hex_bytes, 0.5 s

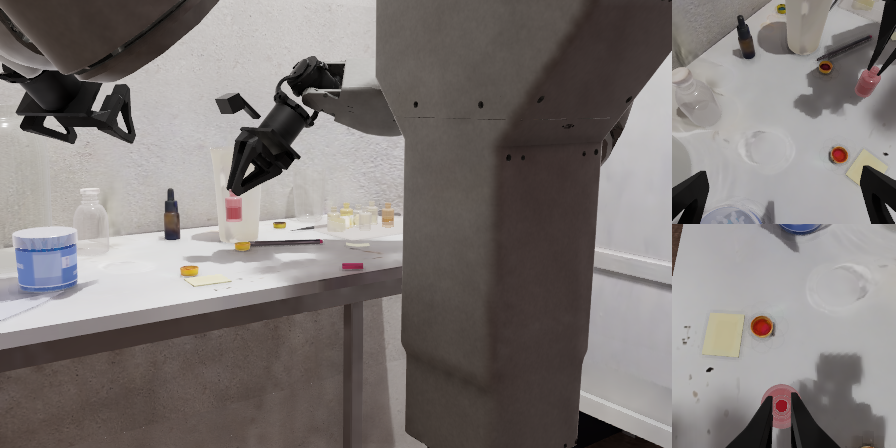R -150 125 1026, -55 74 -38, -56 1 83, 10. L -315 42 913, 25 62 75, 95 0 -31, 89. Camera 245, 0 18 98, 100 0 0

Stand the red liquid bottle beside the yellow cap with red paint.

8E678F99A8327E67BFFFF80080080080080080002B
